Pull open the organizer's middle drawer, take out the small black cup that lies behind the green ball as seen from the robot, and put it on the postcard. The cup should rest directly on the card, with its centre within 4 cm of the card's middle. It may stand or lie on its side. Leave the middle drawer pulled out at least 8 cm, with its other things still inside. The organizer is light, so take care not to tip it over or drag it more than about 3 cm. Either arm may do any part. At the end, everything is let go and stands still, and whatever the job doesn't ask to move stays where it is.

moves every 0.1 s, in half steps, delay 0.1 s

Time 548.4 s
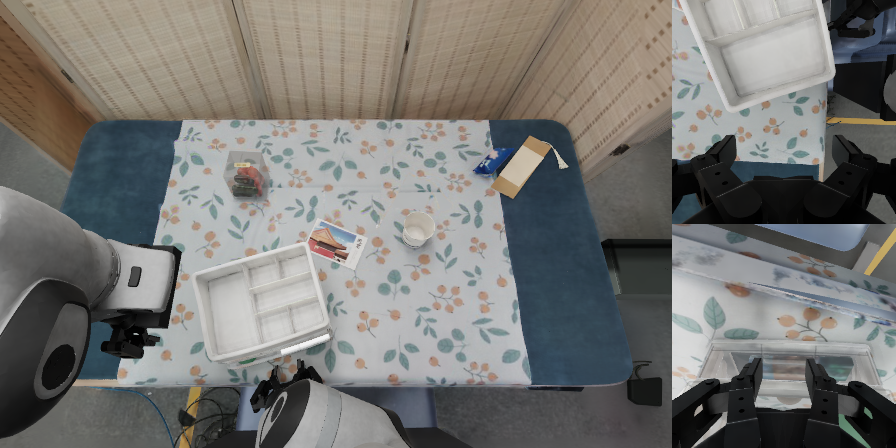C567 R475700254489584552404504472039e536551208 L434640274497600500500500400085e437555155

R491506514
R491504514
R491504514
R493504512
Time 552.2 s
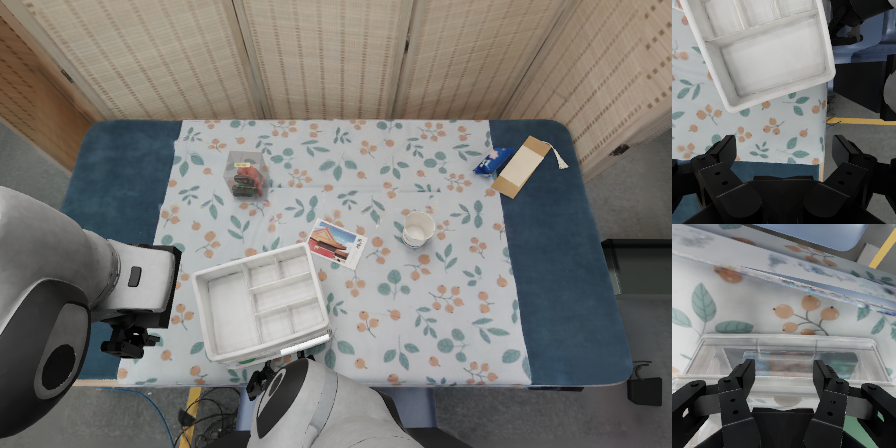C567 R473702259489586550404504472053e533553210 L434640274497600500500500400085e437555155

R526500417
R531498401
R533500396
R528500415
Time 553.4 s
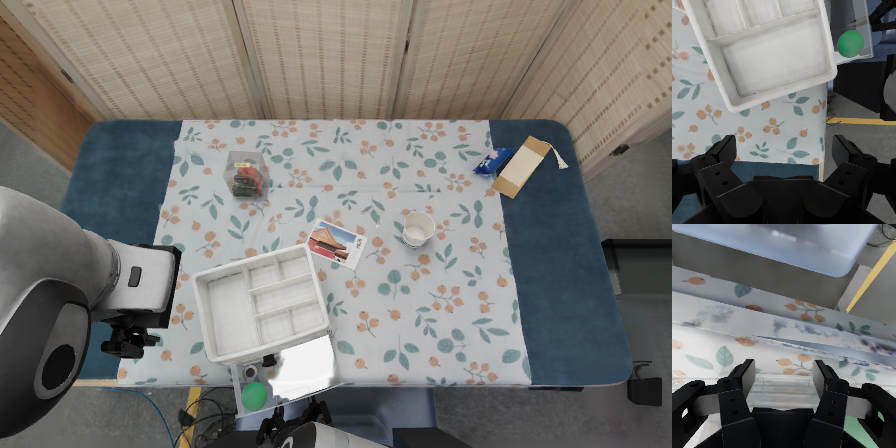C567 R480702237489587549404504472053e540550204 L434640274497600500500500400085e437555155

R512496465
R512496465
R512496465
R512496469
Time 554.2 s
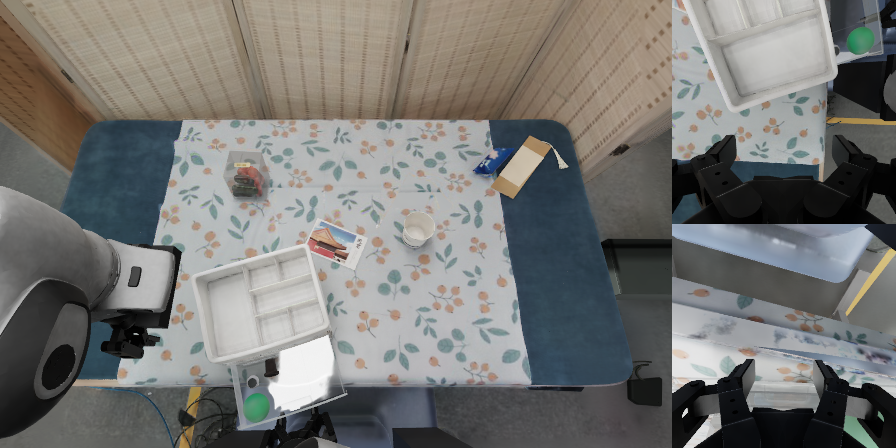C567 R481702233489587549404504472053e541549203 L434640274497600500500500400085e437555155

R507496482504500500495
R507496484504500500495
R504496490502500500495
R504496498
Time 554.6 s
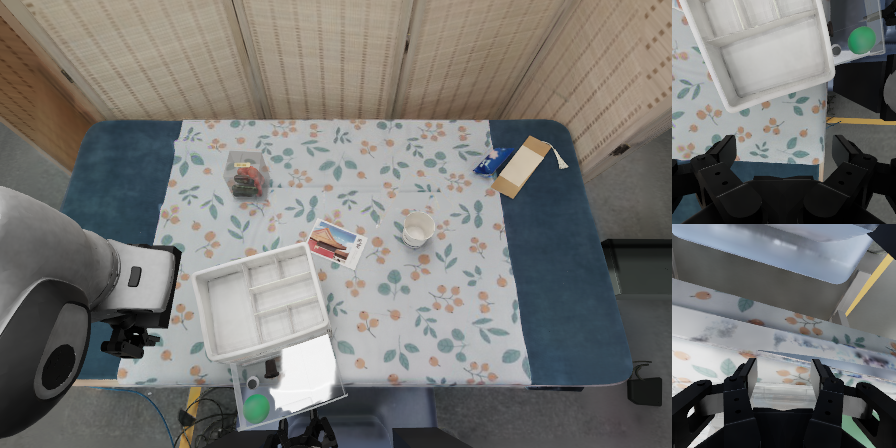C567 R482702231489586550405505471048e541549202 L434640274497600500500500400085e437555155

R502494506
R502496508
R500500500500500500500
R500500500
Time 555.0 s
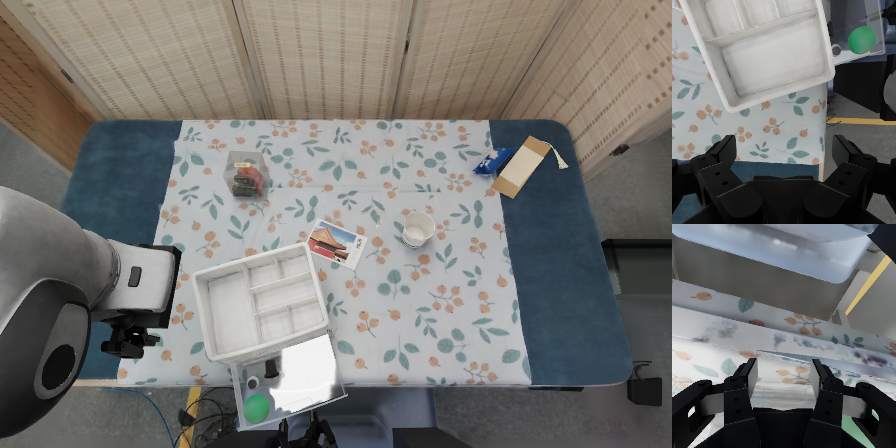C567 R482702230489586550404504471048e542549201 L434640274497600500500500400085e437555155

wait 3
R502496490
R505492482
R510478466
R514464453502496494500
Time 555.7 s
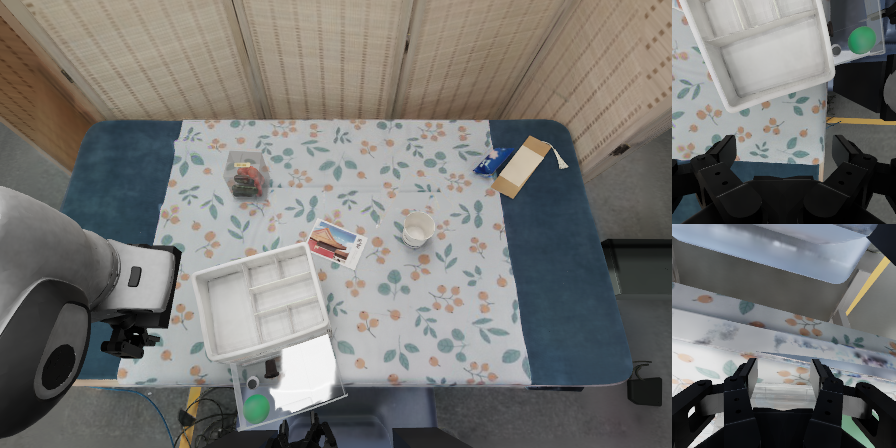C567 R482701229490586550404504473048e545548200 L434640274497600500500500400085e437555155

R516432459498494492500
R516406469497492490500
R510382500489492489500
R507370524480492491500
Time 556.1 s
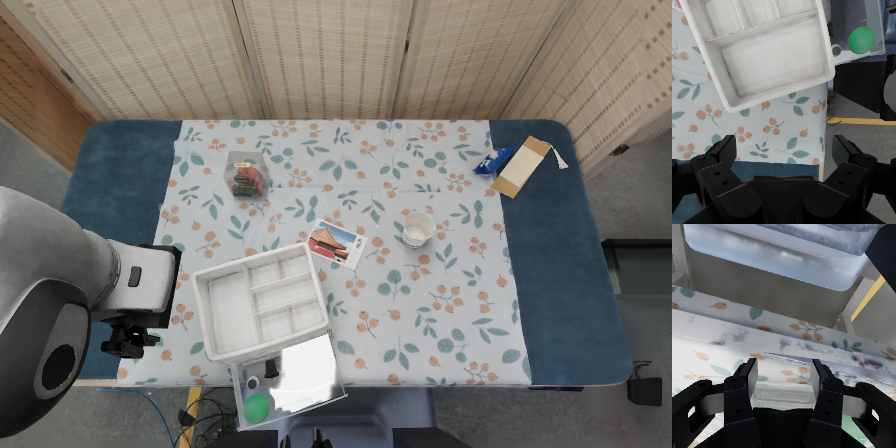C567 R484694223495587549404509473048e555547198 L434640274497600500500500400085e437555155

R491380552474496493500
R477394569468498492500
R456434572473498489500
R441466569479500487500
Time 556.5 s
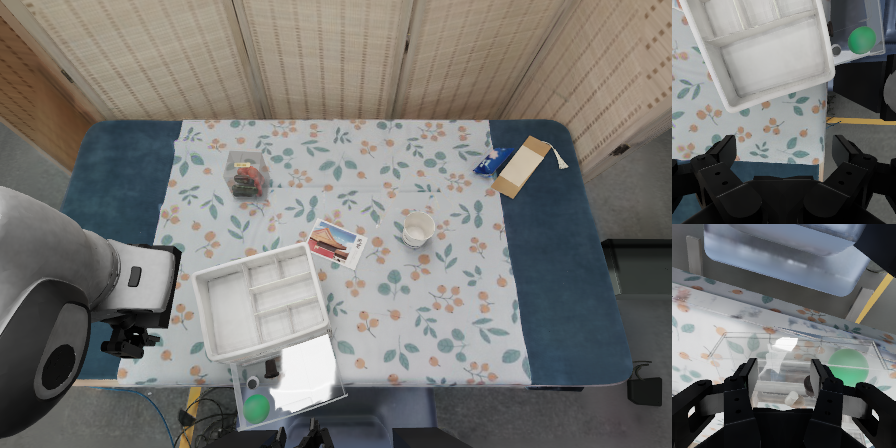C567 R484677230499593538404510473048e576548199 L434640274497600500500500400085e437555155

R433490561485500485500
R444506541493498488500
R446520537497498488500
R450524534499498488500
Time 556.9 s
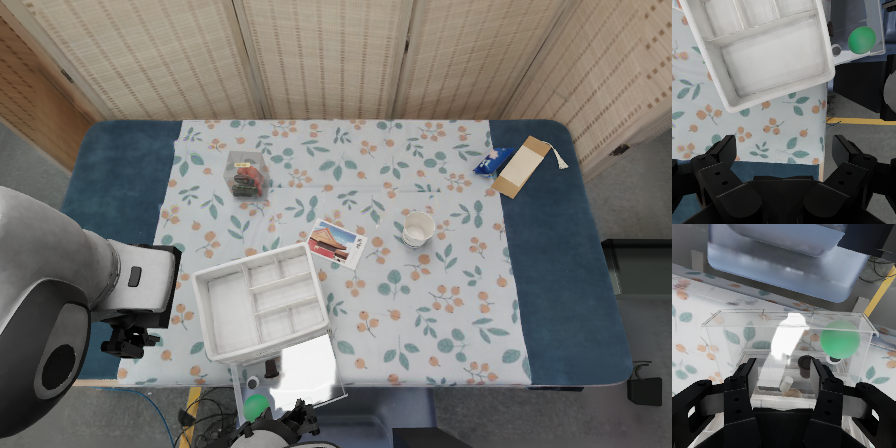C567 R477673238504595529404512474048e571547201 L434640274497600500500500400085e437555155

R452524534498498490500
R454520536498498492500
R458518534498498494500
R462514530
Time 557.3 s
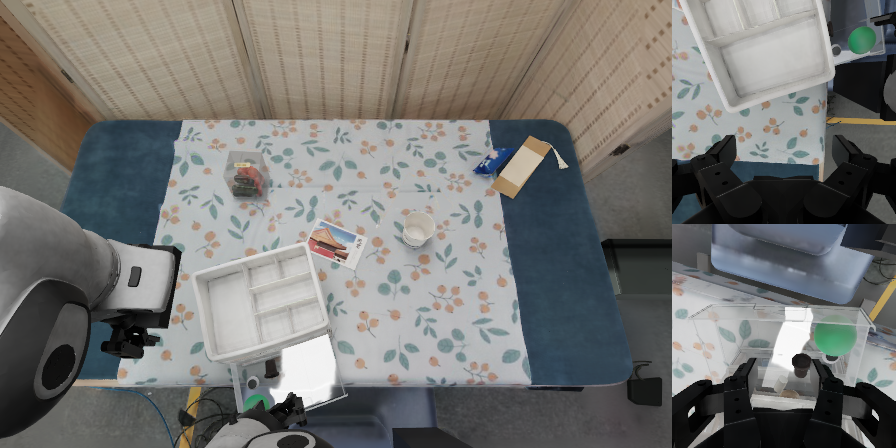C567 R474675240507596528404515475048e564547202 L434640274497600500500500400085e437555155

R463514528
R463514526500498498500
R463514526
R465514524
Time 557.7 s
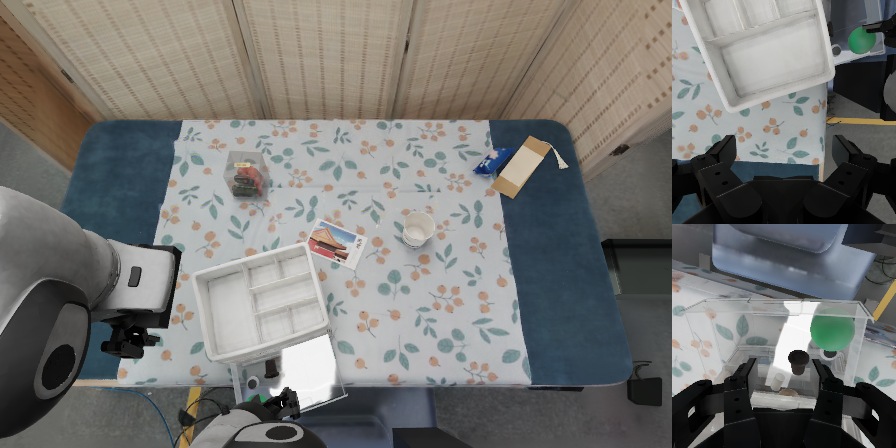C567 R472676242509596528404516476048e559547202 L434640274497600500500500400085e437555155

R469512522
R471510519
R475508517
R475508517
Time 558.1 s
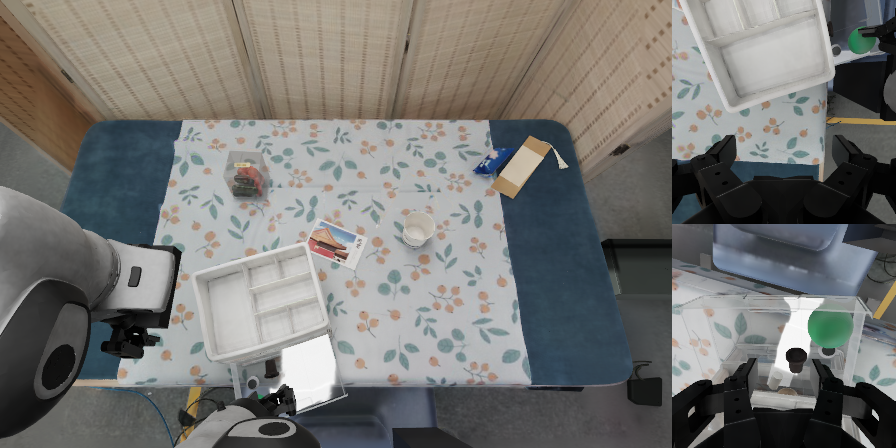C567 R471677243510595528404517476048e556547203 L434640274497600500500500400085e437555155

R477508515
R484506509
R492506504
R496502500
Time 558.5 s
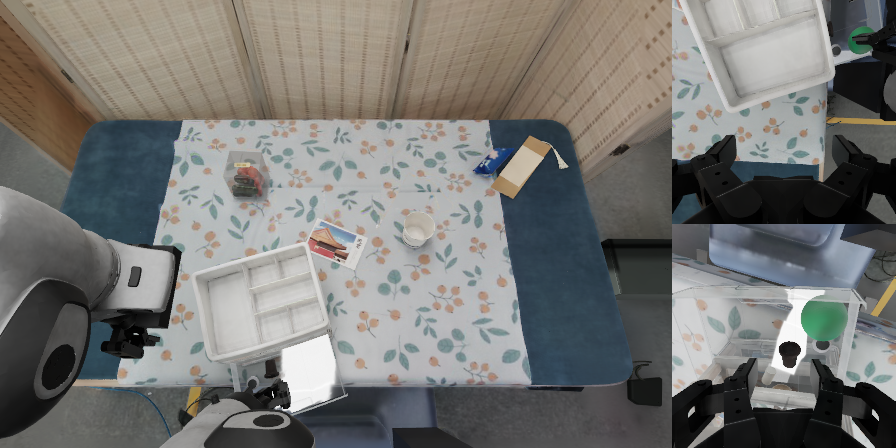C567 R468678245509596528405517475048e554547203 L434640274497600500500500400085e437555155

hold
R502498498
R502496498
R504496498
R504496498
R504496498
R504496498
R504496498
R504496498
R504498498
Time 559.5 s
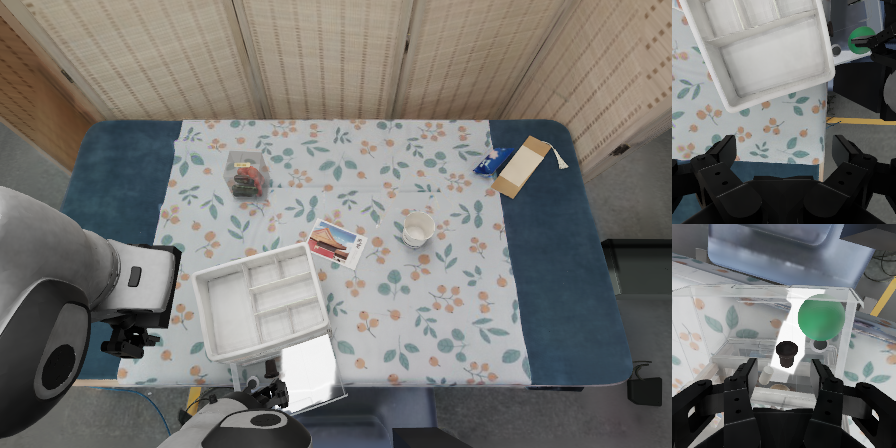C567 R467678245509596528405517474048e552547203 L434640274497600500500500400085e437555155

R504500498
R506500498
R506502498
R504502500
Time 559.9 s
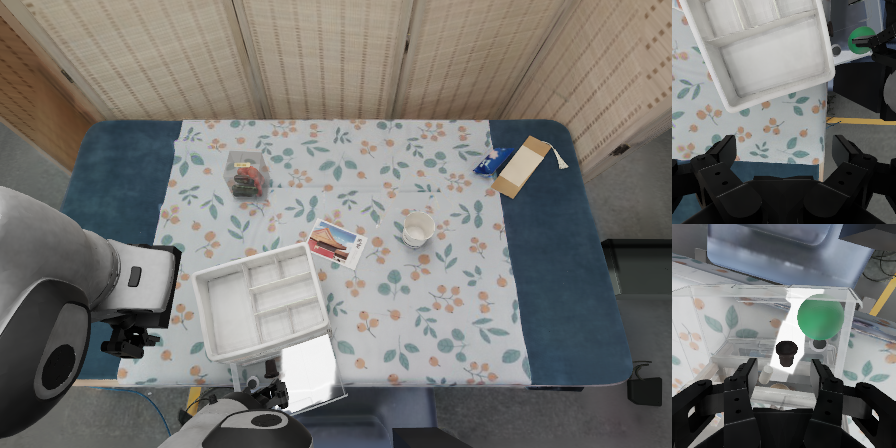C567 R467678245509596528405516474048e553547203 L434640274497600500500500400085e437555155

hold
hold
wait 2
R500510506498502500494
R497522512498502502494
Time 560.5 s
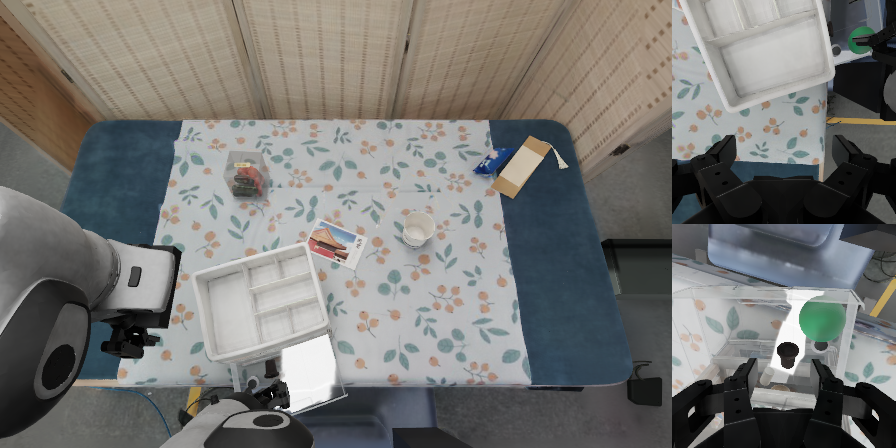C567 R468678245509596528405516474046e553547203 L434640274497600500500500400085e437555155

R497544520496504504495
R495560526496504506500
R495568528496504504500
R493558524
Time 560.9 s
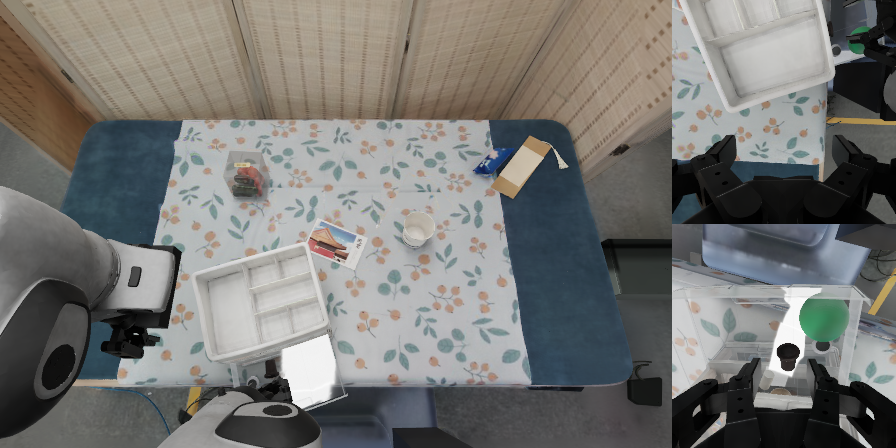C567 R468682246507596526404513476041e551547204 L434640274497600500500500400085e437555155

R491552520
R489546515
R489540513
R489538513
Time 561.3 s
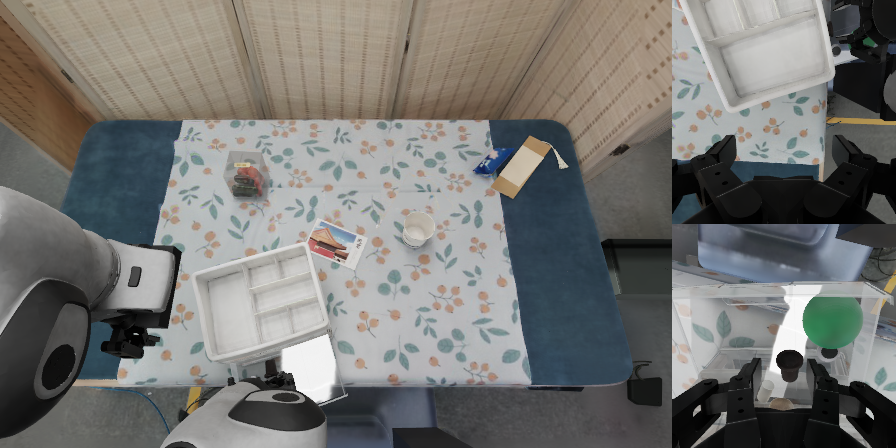C567 R469688248507597525404513477041e545548204 L434640274497600500500500400085e437555155

R489534515
R489528513
R489528513
R489528513
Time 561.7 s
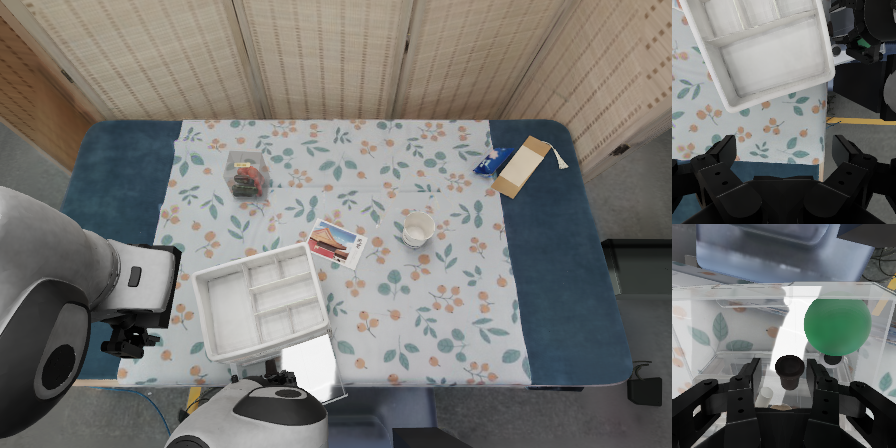C567 R469691249507597524404513477041e541549205 L434640274497600500500500400085e437555155

R489528515
R489524513
R487520513
R487514511
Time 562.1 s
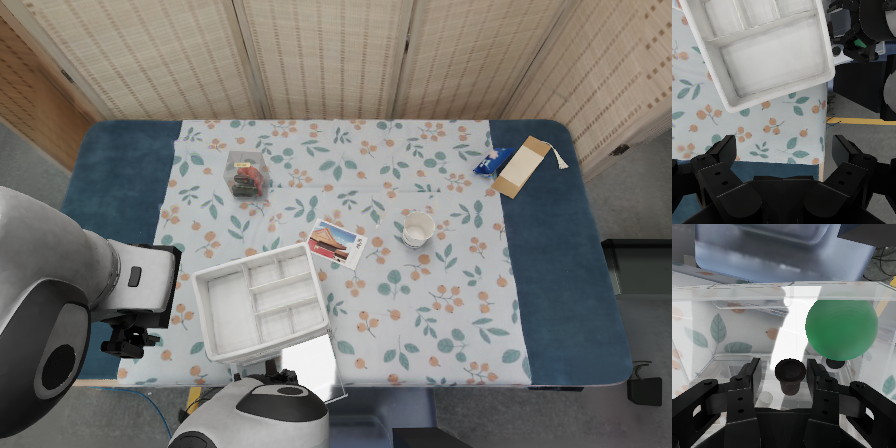C567 R469693249507597524404513477041e540550205 L434640274497600500500500400085e437555155

R485512511
R485510511
R487510511
R490510509
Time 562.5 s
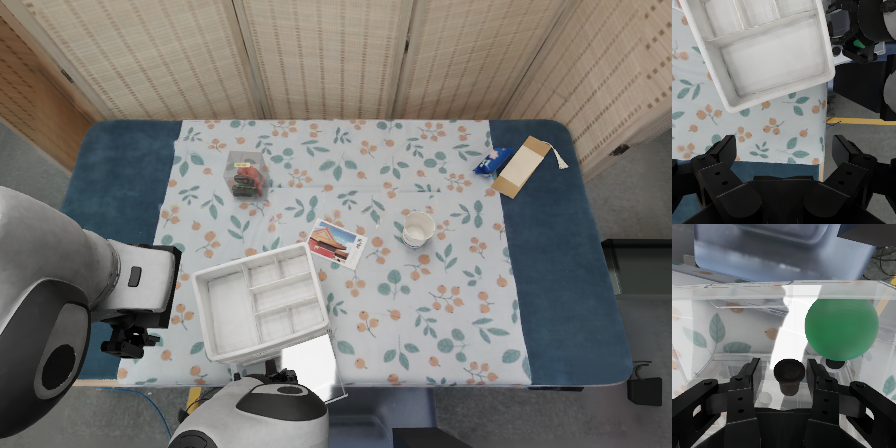C567 R469694250507597524403513477041e539550205 L434640274497600500500500400085e437555155

R492510508
R496506504
hold
hold
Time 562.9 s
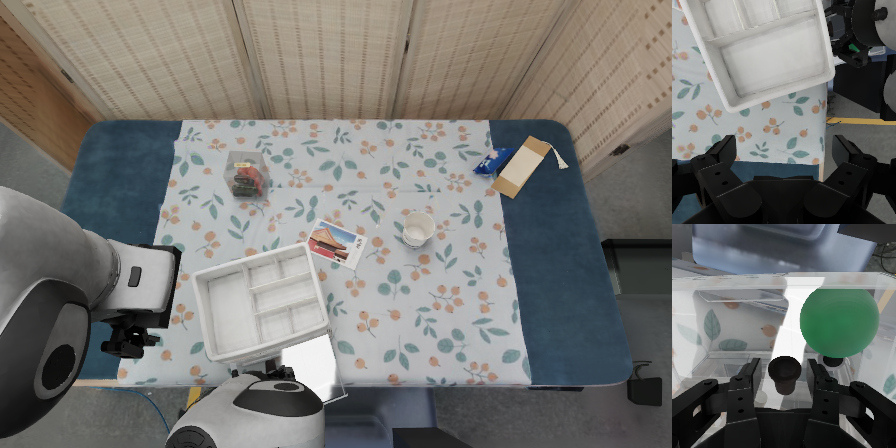C567 R468695251507597525404513477041e536551205 L434640274497600500500500400085e437555155

R500496496
R500496496
R500496496
R502496498
R502496498
R502496498
R502496498
R502496498
R502496498
R502498498
hold
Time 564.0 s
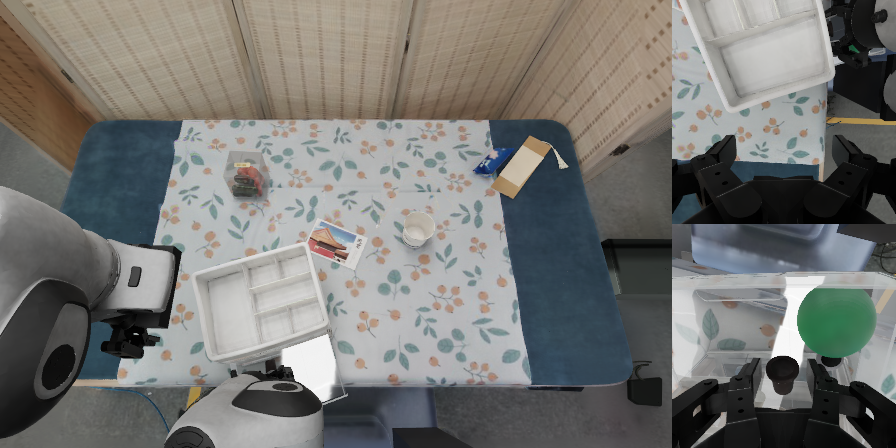C567 R467695251507597525404513477041e536551205 L434640274497600500500500400085e437555155

R504500498
R504500498
R504500498
R504500498500502500460
R504500498500502500460
R502500500500502500461
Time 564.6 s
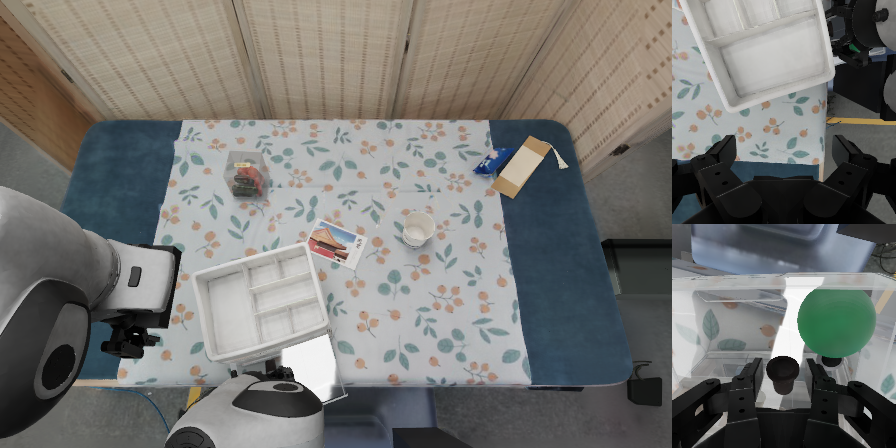C567 R468695251507597525404513477034e536551205 L434640274497600500500500400085e437555155

R502500500500500500470
R500500500500500500473
R500500500500500500473
R500500500500500500473
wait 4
R498488498
R498476494
R497444486
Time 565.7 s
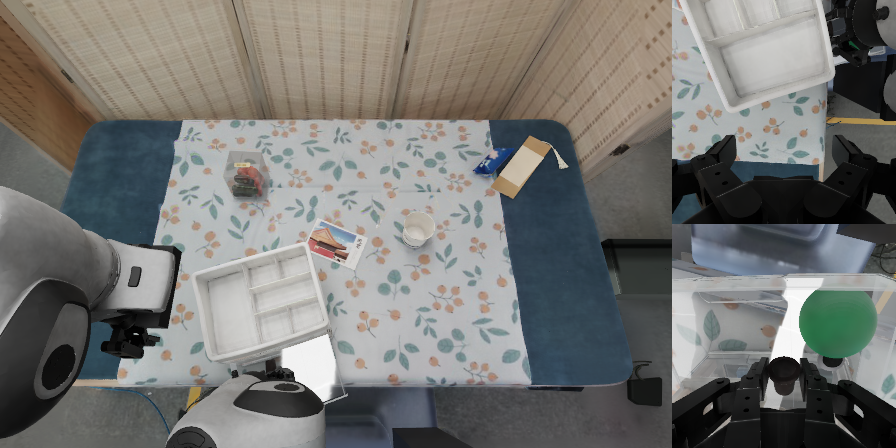C567 R467694251506597525404512477028e539550205 L434640274497600500500500400085e437555155

R497416478
R507402474496520506490
R517398473491540512490
R557408479485564517490
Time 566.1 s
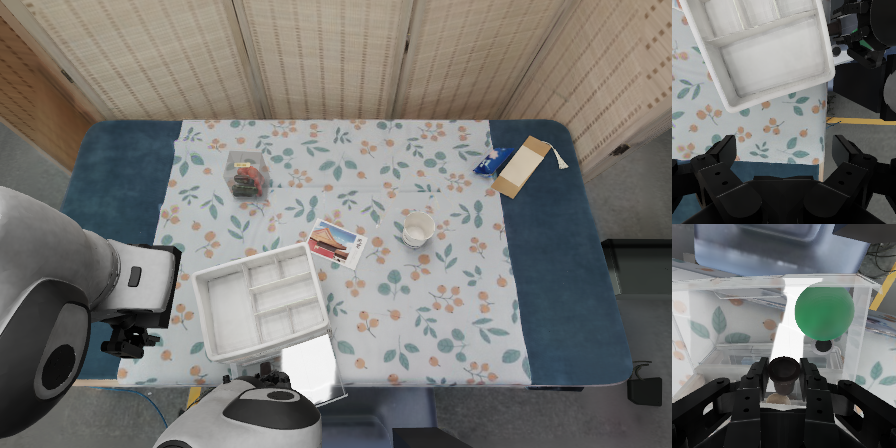C567 R467683249506597525402510483028e549548204 L434640274497600500500500400085e437555155

R593422481481576519490
R627434488477582521490
R646440495477584521490
R656444506475584521490
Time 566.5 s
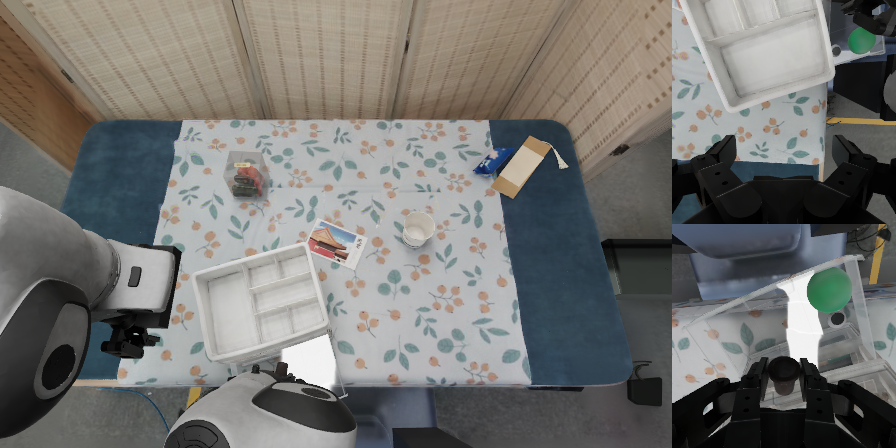C567 R478673249505598517401503515028e567547202 L434640274497600500500500400085e437555155

R656448512475584521490
R643456529475586521490
R632464545473588519490
R603480571471588515490
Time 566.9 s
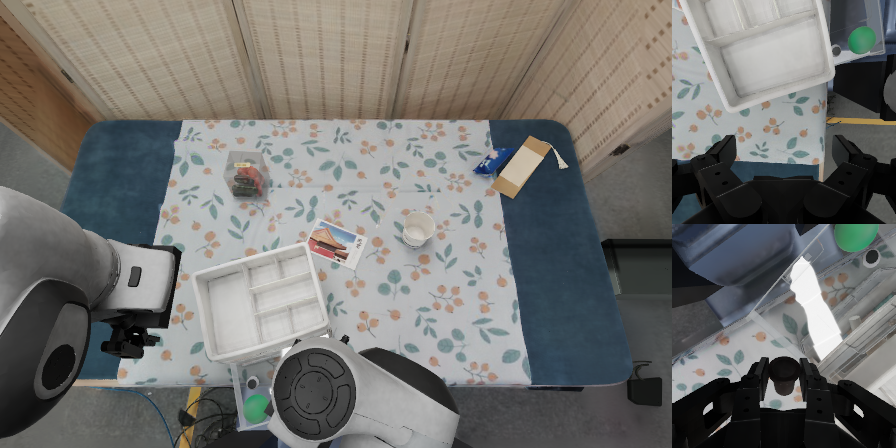C567 R501666256502600506416498554028e590552195 L434640274497600500500500400085e437555155

R579494596470588509490
R540512618470580501490
R511524641468572492490
R484540655471562483490
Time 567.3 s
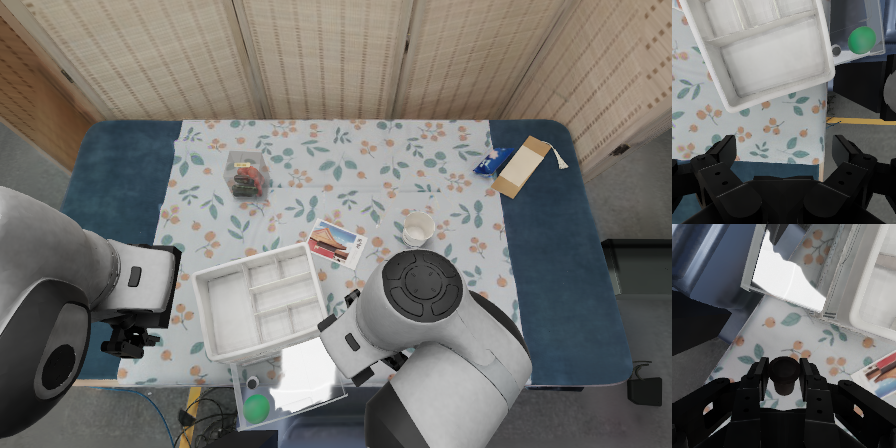C567 R515663271491599492449502586028e590553195 L434640274497600500500500400085e437555155

R466552665473554477490
R452564668477546471490
R446570668480540467490
R444580667482534465490
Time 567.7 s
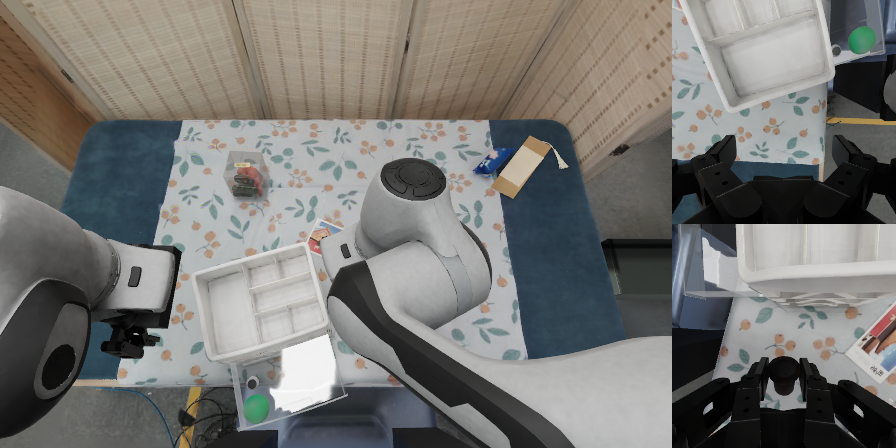C567 R511668288491598482474515595028e569549208 L434640274497600500500500400085e437555155

R442586667484530465490
R442598661486528463490
R442606657486526463490
R441618645488528463490
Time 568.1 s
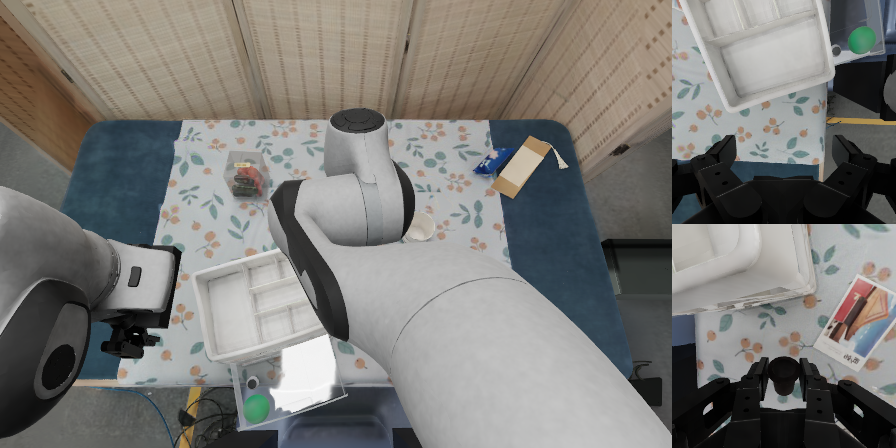C567 R505677308500597476494524597028e534557223 L434640274497600500500500400085e437555155

R437624637488532461490
R442622613490536459490
R447620594492536456490
R459598560494528464490
